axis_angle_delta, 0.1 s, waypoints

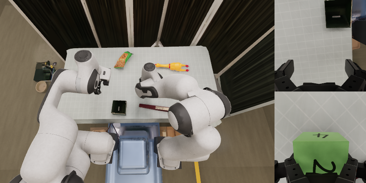R 429 -48 84, -3 0 -100, -64 -76 2, 60. L 335 246 320, 0 2 -100, -100 3 0, 85. Camera 27 1 1123, 33 2 -94, 7 -100 1

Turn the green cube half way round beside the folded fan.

right position: -2.3 -3.7 0.4; rotation: 0.02 -0.03 1.00 41.8; gripper: 2.0
